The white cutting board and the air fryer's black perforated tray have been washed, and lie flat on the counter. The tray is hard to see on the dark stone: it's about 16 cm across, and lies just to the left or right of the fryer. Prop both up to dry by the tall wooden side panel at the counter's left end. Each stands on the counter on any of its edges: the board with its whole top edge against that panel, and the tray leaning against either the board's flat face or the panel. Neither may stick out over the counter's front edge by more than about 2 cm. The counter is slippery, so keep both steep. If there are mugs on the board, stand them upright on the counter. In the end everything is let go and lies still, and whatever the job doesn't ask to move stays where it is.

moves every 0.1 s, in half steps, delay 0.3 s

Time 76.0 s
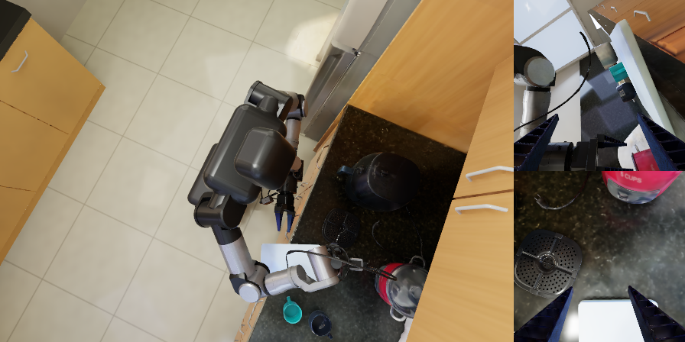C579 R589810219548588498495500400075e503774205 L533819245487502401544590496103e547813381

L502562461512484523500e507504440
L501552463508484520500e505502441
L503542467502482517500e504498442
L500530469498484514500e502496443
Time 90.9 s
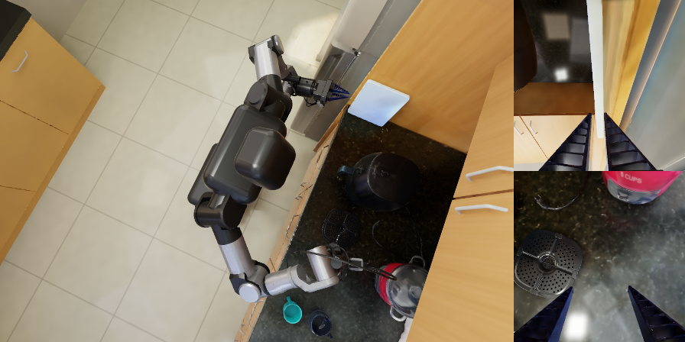C579 R589810219548588498495500400075e503774205 L610809396591476465537508592018e516771430

L439452504500500500532
L427442498500500500519
L429442489e434440498
L457466491e447470494
L488488502
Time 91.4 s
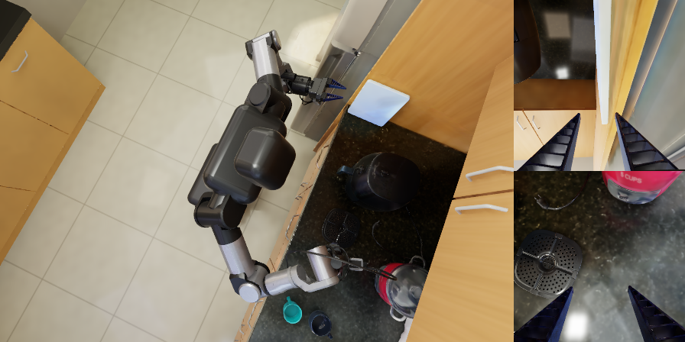C579 R589810219548588498495500400075e503774205 L602803396591476465538508592048e512765431

hold
hold
hold
hold
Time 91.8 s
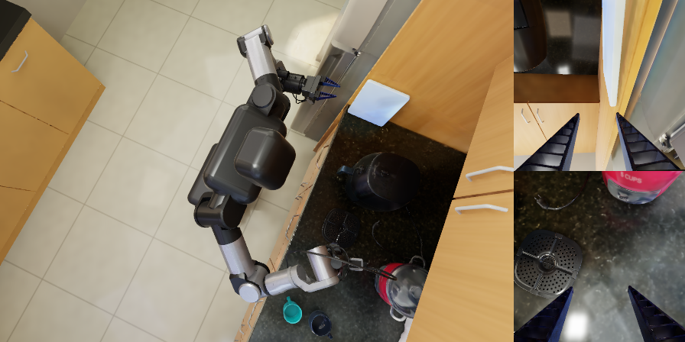C579 R589810219548588498495500400075e503774205 L595797395590476465538508592049e505759431

R505504506e505498502
R518512522505500504500e520492508
R535522541511500508500e540484516
R547532557513502511500e555476523
R554538560512506514500e565466529
R555536555508510516500e569456537
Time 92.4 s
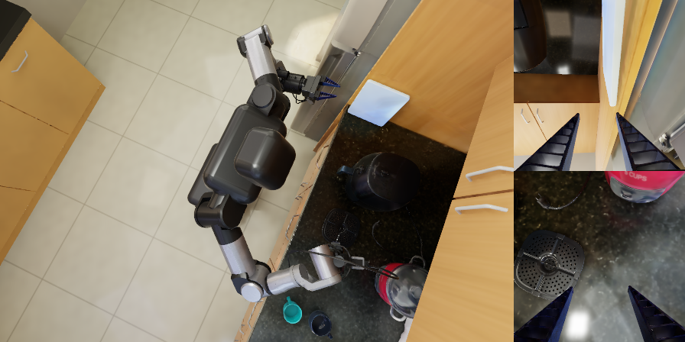C579 R591812222546589500495502400075e506773206 L595797395590476465538508592049e505759431

R554530539503514514500e569452541
R554522522498518510500e561450543
R550512506495520507500e552450543
R546502492493518504500e543454539
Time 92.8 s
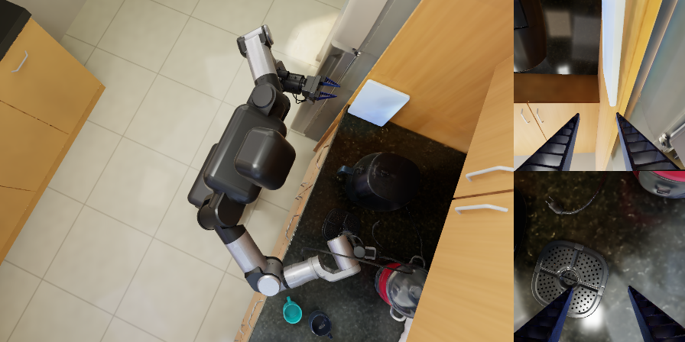C579 R602819233538593505489509401075e519766212 L595797395590476465538508592049e505759431

R537494485493516499500e530464532
R522494486495512498500e516478519
R510498497e507492510
hold
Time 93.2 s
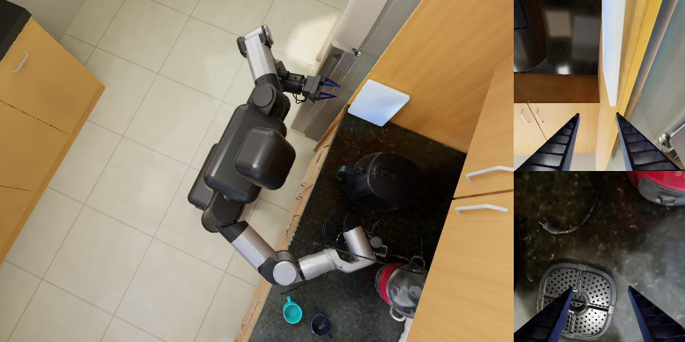C579 R611821234534594497476506403075e528757220 L595797395590476465538508592049e505759431

hold
hold
hold
R503510510501500502500e507500510
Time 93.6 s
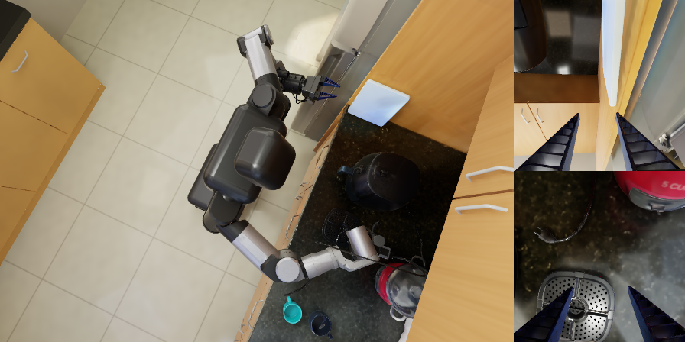C579 R613821233534594494472504404075e531755223 L595797395590476465538508592049e505759431

R508536525501504506500e523498531
R515562537501512511500e538498559
R526564532497518508500e544496576
R536546513491520500500e539494579
R540522495488518495500e529494568
R530506489490512494500e518496547
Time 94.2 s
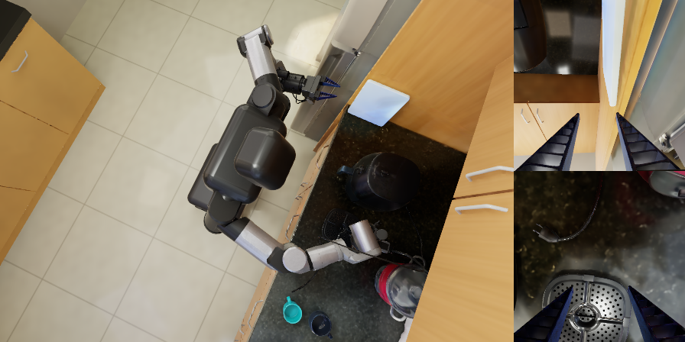C579 R616830239529595494467504406075e535755230 L595797395590476465538508592049e505759431

R514498488495506496500e507498517
R502498495
hold
hold
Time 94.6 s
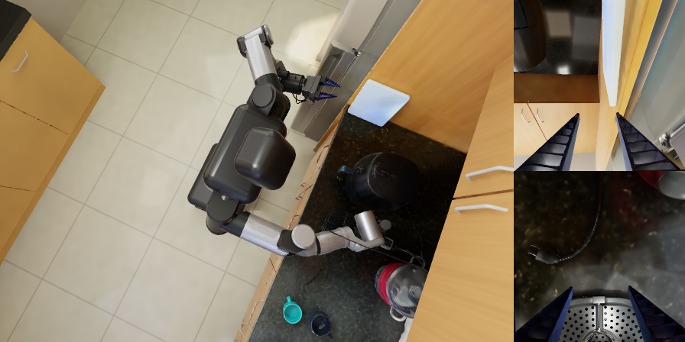C579 R622834240531594486458500409075e541754242 L595797395590476465538508592049e505759431

hold
hold
R499512498
R497524499
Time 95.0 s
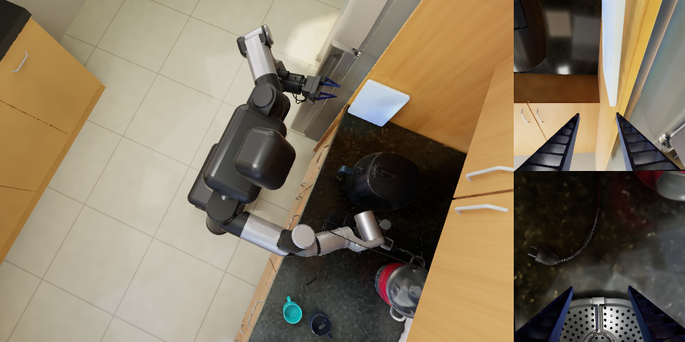C579 R622834240531594485457500410075e541754242 L595797395590476465538508592049e505759431

R494528501
R495522503
R487512509
R475506513
R459504512499510503500
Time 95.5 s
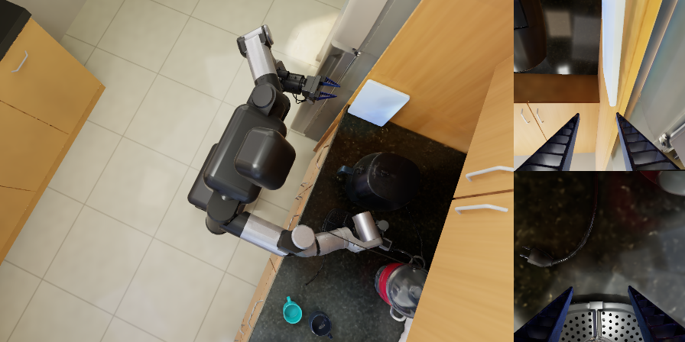C579 R622837239531594485457500410075e540755241 L595797395590476465538508592049e505759431

R446504512499522503500
R442500514498524501500
R443500516498522501500
R441502521501522502500
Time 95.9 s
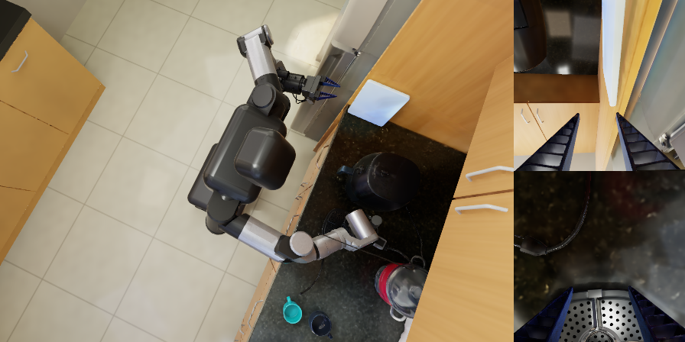C579 R616839242530594484450501413075e538753236 L595797395590476465538508592049e505759431

R442500523501524502500
R441500526498524501500
R442500532498524501500
R440500536499524503500
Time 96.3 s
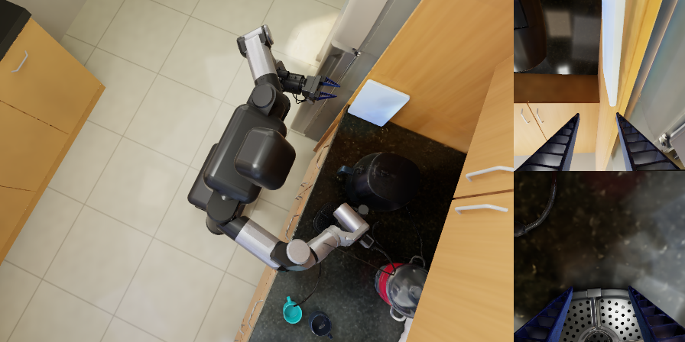C579 R605839245526594478434501425075e535749230 L595797395590476465538508592049e505759431

R441500538498526501500
R442500541498524501500
R443500547498522501500
R463500533500512500500
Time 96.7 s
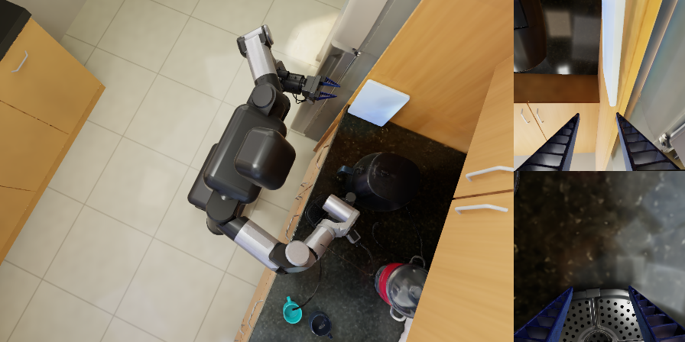C579 R593839252521594473420501440075e535747229 L595797395590476465538508592049e505759431

R471500522501514502500
R467500519500524500500
R479474511498514501500
R495450498
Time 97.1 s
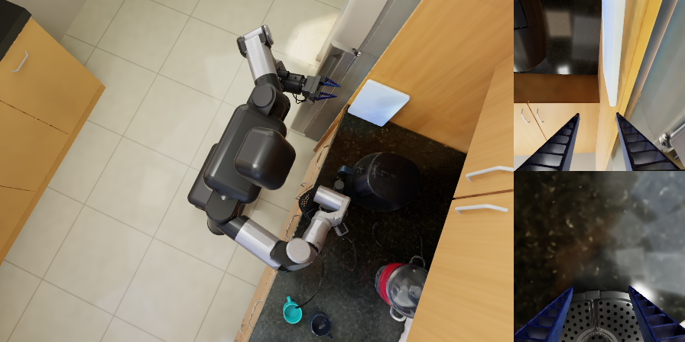C579 R584839259517594470412501452075e536746230 L595797395590476465538508592049e505759431

R506412495
R500390500
R496380488
R491384473
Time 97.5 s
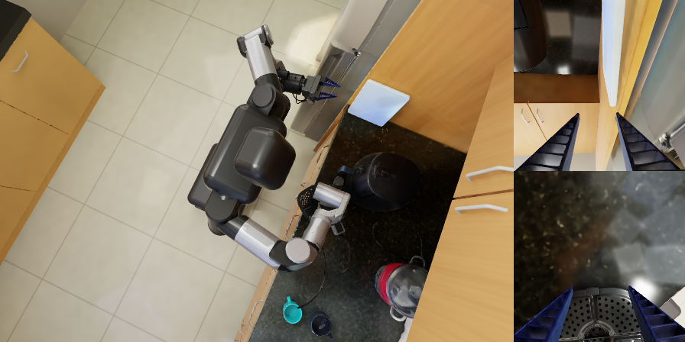C579 R580832260513594468408500460075e535742230 L595797395590476465538508592049e505759431

R493434481
R498480496
R496502502
hold
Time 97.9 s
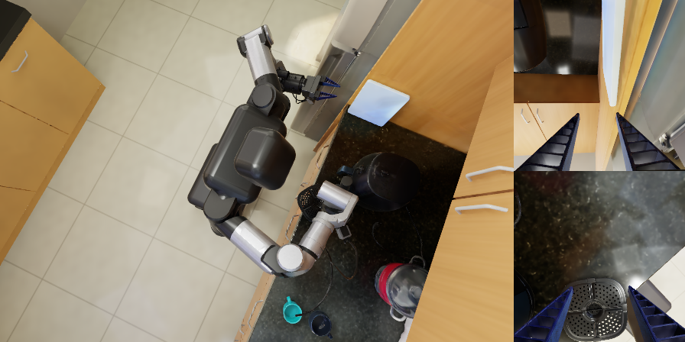C579 R579810256514594468408500460075e531731227 L595797395590476465538508592049e505759431

hold
L500514487494504505500e502508499
L500550448479514520500e505530497
L494592393460526536500e510558493
L483616337447538550500e515580485
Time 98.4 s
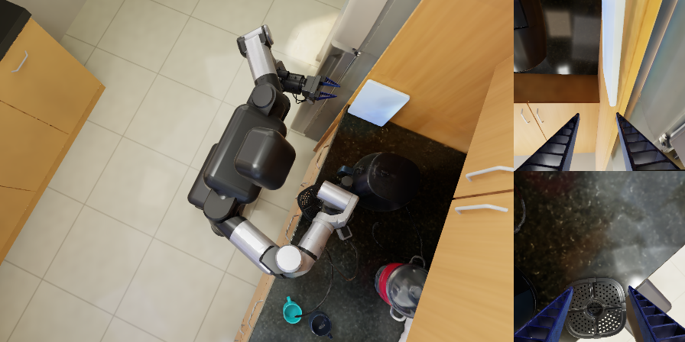C579 R579809256514594468408500460075e530730227 L595797394590476465538509592049e505760430

L465618289439550561500e525592478
L441600260440556563500e535594473
L418574256445558560500e543590466
L407548278455556553500e544578464
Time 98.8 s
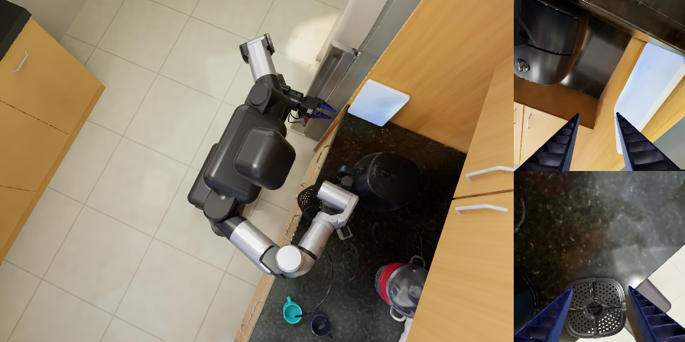C579 R579809256514594468408500460075e530730227 L592817369586491450548548574049e508771428

L412524327469546541500e538560469
L440508394483530524500e523534479
L475500457493512508500e511514490
L495500491
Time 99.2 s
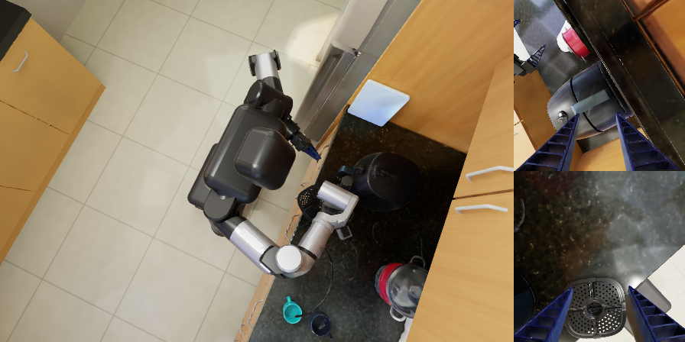C579 R579809256514594468408500460075e530730227 L576832323562500421540586531049e515787423

hold
hold
hold
L496514462485500523500e502528478
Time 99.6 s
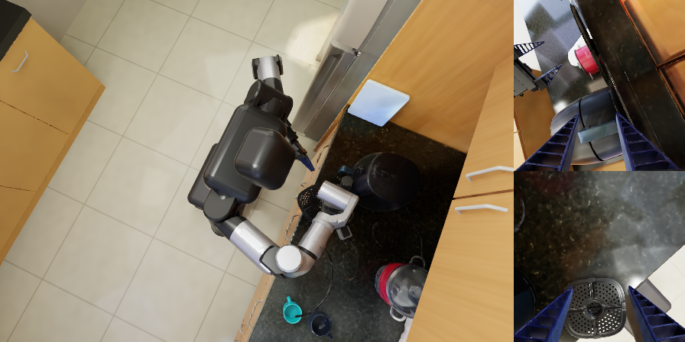C579 R579809256514594468408500460075e530730227 L570832314555500416536590523049e518792420

L479534382459506564500e513578434
L463530355455512570500e520586422
L475510416477510534500e513544455
L492502480497504506500
hold
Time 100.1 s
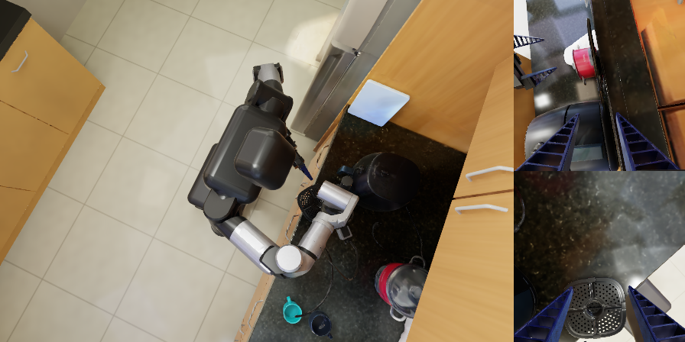C579 R579809256514594468408500460075e530730227 L568836300553500415509599506049e519799414

hold
hold
hold
L500500500500500500460
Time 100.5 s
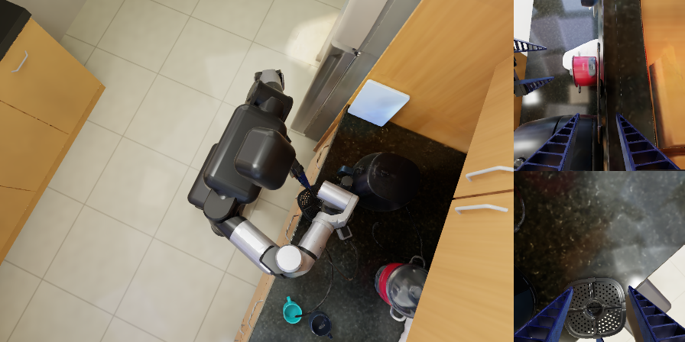C579 R579809256514594468408500460075e530730227 L566837293550500414500600500049e520803409

L500500500500500500460
L500500500500500500465
L500500500500500500484
hold
hold
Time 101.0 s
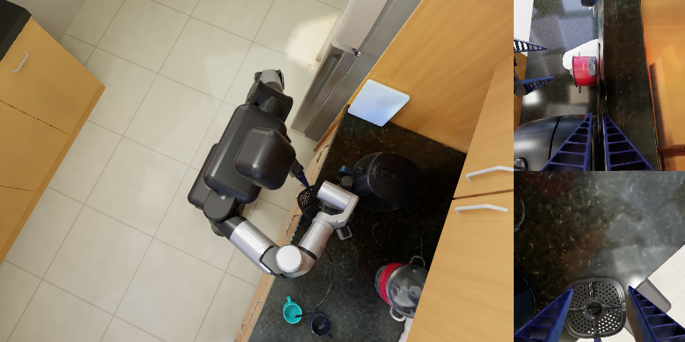C579 R579809256514594468408500460075e530730227 L566837293550500414500600500010e520803409

hold
L497484504
L495468507
L481448519
L468436530
L479458520
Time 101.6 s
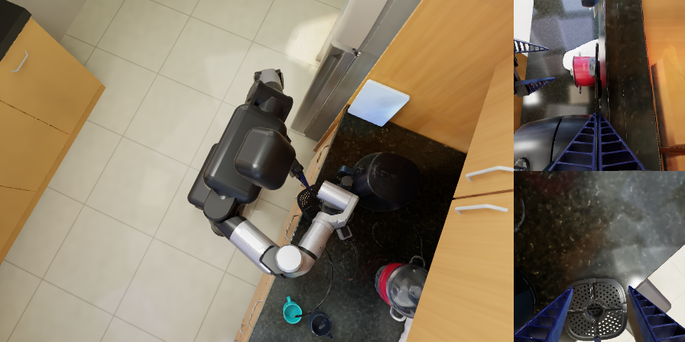C579 R579809256514594468408500460075e530730227 L565835294550500413500600500005e519802410

L494486505
hold
hold
hold
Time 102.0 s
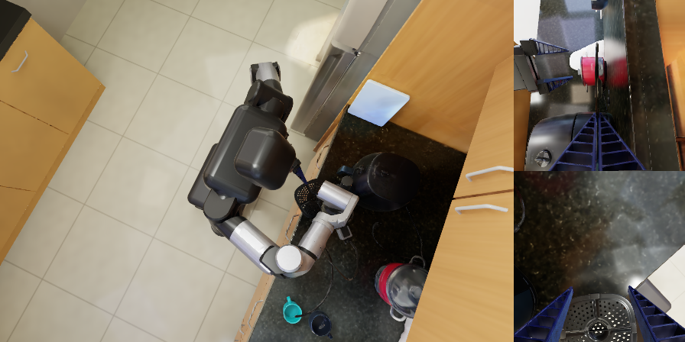C579 R579809256514594468408500460075e530730227 L561826297550500414500600500005e516796416

L504496507500498496496e501498502
L511488526504494487496e504488512
L520478552510488472496e507474521
L527464574514482461496e508460529
L527448587516478453496e511452535
L525436595518478448496e514444536
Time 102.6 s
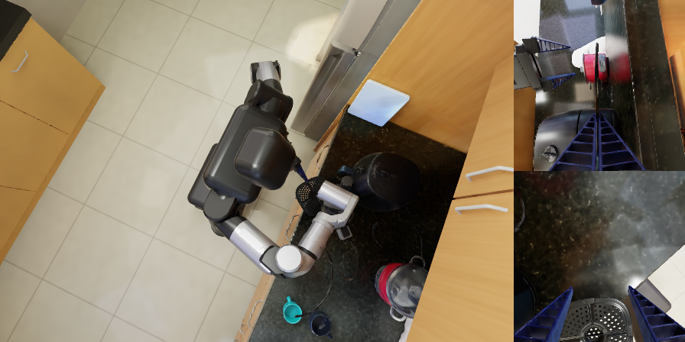C579 R579809256514594468408500460075e530730227 L563824301553498415508600503005e516794417

L518426596519478445496e517438536
L514420596519476445496e519438533
L506418589519476450496e521438527
L502422578515478456496e520442521
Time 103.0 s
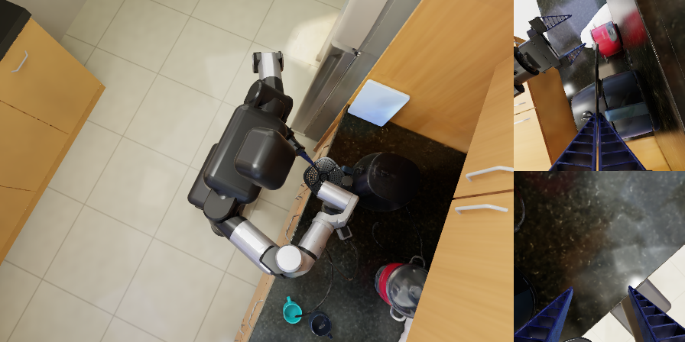C579 R579809256514594468408500460075e530730227 L568813320563487424541589518005e519784424

L499432564512484462496e519452515
L498448548509488473496e516462510
L497468529505492484496e510478506
L498486510502498495496e504492503
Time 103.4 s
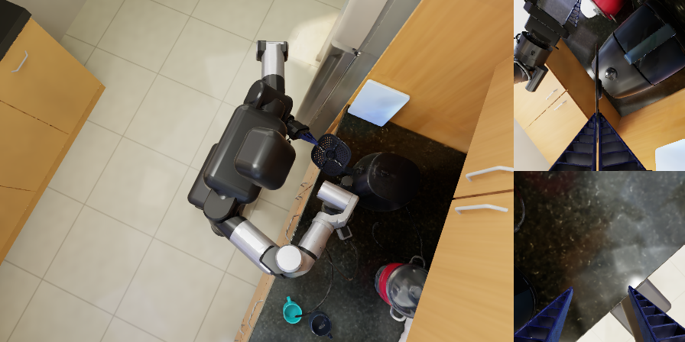C579 R579809256514594468408500460075e530730227 L570797337568473432564567538005e522773429

hold
hold
hold
hold
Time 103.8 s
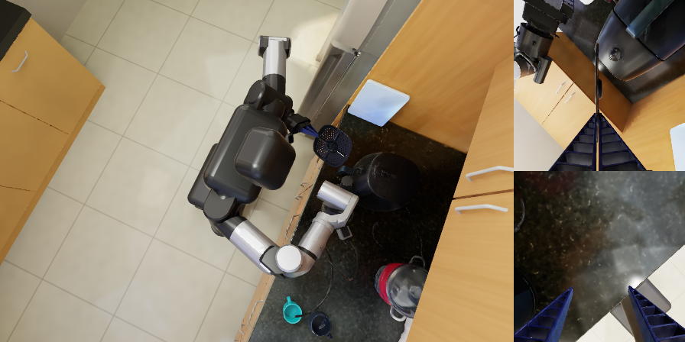C579 R579809256514594468408500460075e530730227 L570791342568468434569559543005e524768431

L515520508508496498496e500502500
L561570538529486499496e503498501
L619620589551472498496e507494501
L663628645561460496496e510492502
L680596686559452492496e512490501
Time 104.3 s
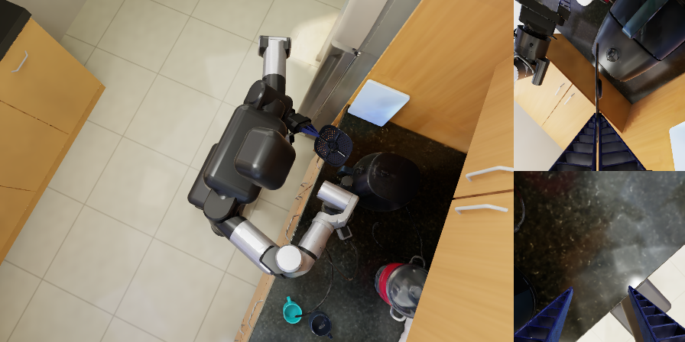C579 R579809256514594468408500460075e530730227 L573795344570471435568557547005e525768431

L658550688547454491496e510490502
L600516633530468493496e507492501
L541502558512486496496e503496501
L508500512
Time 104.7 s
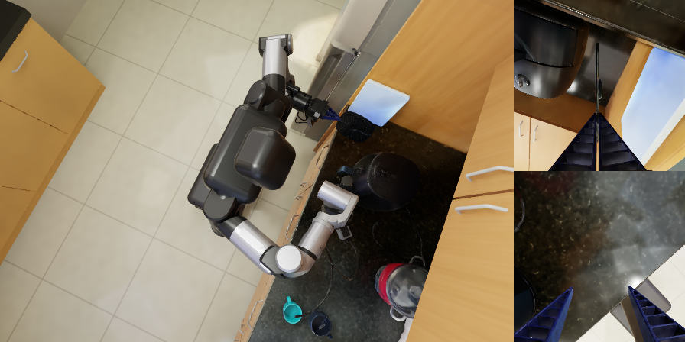C579 R579809256514594468408500460075e530730227 L605817374587493451549530582005e526766431

hold
hold
hold
L501504502
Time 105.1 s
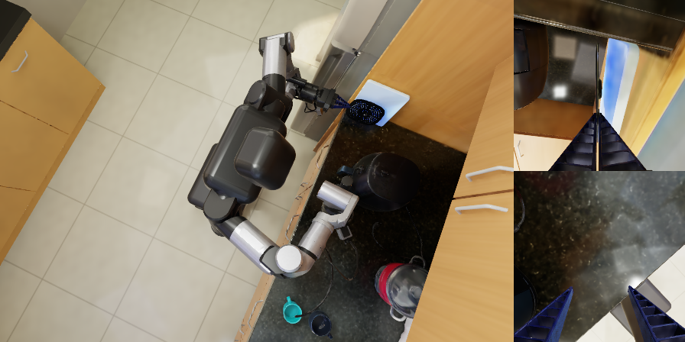C579 R579809256514594468408500460075e530730227 L614818386591495459541521589005e527766431

L502506504
L502506504
L502506504
L500506504
L500506504
L502506504
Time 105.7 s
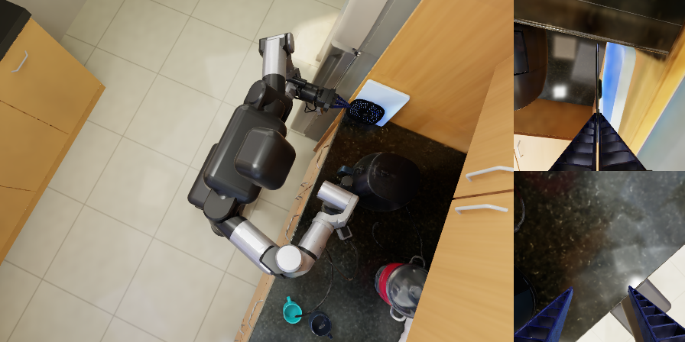C579 R579809256514594468408500460075e530730227 L614819387591495459541521589005e527767431

L502506504e487512498
L501504502e486510498
L500504504
L501506502
